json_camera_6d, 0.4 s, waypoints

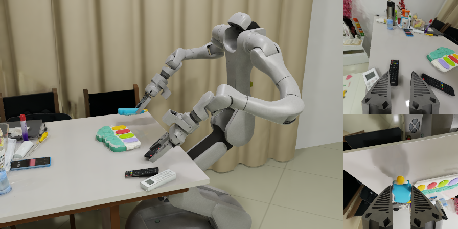R -194 -24 2253, -62 79 4, 23 22 -95, 66. L -80 167 1691, -71 64 30, -5 -47 88, 75. Camera 827, 0 -94 -34
{"right": {"position": [-0.194, -0.024, 2.253], "rotation": [0.753, 0.575, 0.318, 0.230, 0.224, -0.947], "gripper": 0.066}, "left": {"position": [-0.080, 0.167, 1.691], "rotation": [-0.702, -0.610, -0.368, -0.051, -0.472, 0.880], "gripper": 0.075}}

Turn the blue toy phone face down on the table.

{"right": {"position": [-0.195, -0.024, 2.266], "rotation": [0.753, 0.556, 0.352, 0.219, 0.293, -0.931], "gripper": 0.060}, "left": {"position": [-0.076, 0.174, 1.678], "rotation": [-0.711, -0.633, -0.305, -0.039, -0.399, 0.916], "gripper": 0.076}}
